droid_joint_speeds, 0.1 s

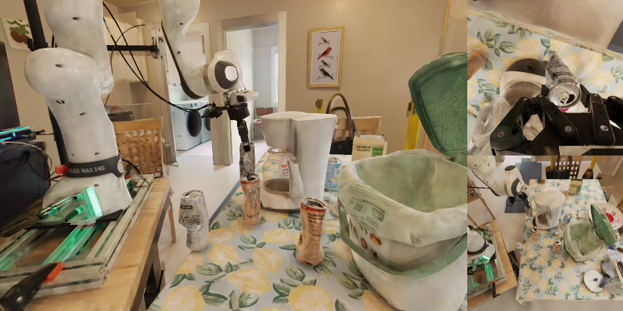R joints 2 8 25 -145 -28 161 62, 439 238 185, 20 1 -98, 16 99 4, 57. Camera 285 -620 384, 11 96 -25, 99 -13 -5

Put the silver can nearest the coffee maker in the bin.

[0.14, -0.39, -0.20, -0.19, 0.36, -0.09, -0.42, 0.36]
